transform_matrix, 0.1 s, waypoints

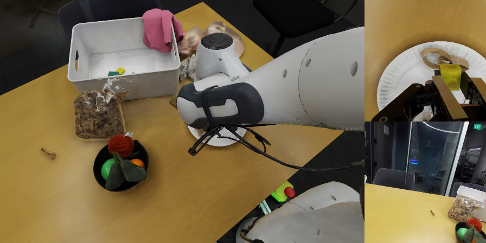R 372 -110 70, -1 0 -100, 100 9 -1, 27. Camera 127 204 763, 37 -32 -87, -66 -75 0
matrix: -0.089 0.996 -0.014 0.372 0.996 0.089 0.003 -0.110 0.005 -0.014 -1.000 0.070; gripper: 0.027

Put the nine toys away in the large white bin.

matrix: -0.058 0.998 0.001 0.362 0.998 0.058 -0.007 -0.106 -0.007 0.001 -1.000 0.080; gripper: 0.001
